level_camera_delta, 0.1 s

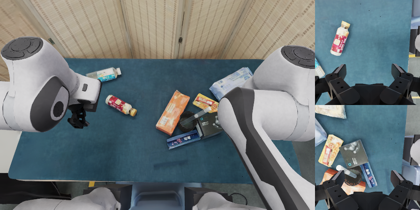R 249 579 187, -2 100 -4, -5 -5 -100, 85. L -254 564 215, -2 100 0, -8 0 -100, 85. Camera 867, -2 92 39, 100 2 0

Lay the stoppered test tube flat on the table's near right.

R494503504500498497471
